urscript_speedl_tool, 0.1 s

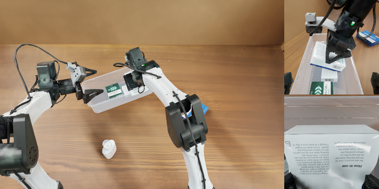R -17 832 505, -15 91 39, 93 0 37, 66. L -169 729 441, 91 23 35, 36 -2 -93, 92. Camera 903, 1 88 47, 100 -1 0

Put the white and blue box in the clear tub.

speedl(in_tool([0.000, 0.000, 0.000, -0.01, 0.02, -0.01]), a=5) # right
rq_move(80) # right
speedl(in_tool([0.000, 0.000, 0.000, 0.00, 0.00, 0.00]), a=5) # left
rq_move(1) # left
